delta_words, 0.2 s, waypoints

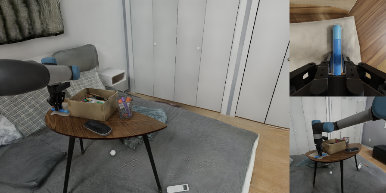R -527 536 1054, 0 100 0, -31 0 -95, 20. Camera 566, 0 40 91, 100 1 0

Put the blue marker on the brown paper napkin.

R right 10 up 41 near 3 tipaway 0 open 9
